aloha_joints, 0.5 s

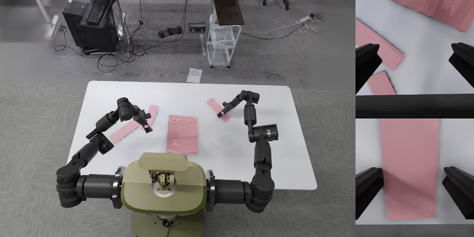R joints -28 73 66 -24 39 76 -46, 633 -380 4, 16 14 -98, 62 -78 -1, 74. L joints -134 -91 140 -106 -42 111 -2, 439 138 167, 11 -28 -95, -93 -37 0, 78. Camera -142 -41 1379, 46 0 -89, 4 -100 2
[-2.338, -1.580, 2.441, -1.844, -0.727, 1.945, -0.037, 1.00, -0.489, 1.275, 1.144, -0.426, 0.674, 1.329, -0.797, 0.95]

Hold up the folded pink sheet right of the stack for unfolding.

[-2.338, -1.580, 2.441, -1.844, -0.727, 1.945, -0.037, 1.00, -0.486, 1.275, 1.145, -0.428, 0.672, 1.329, -0.797, 0.81]
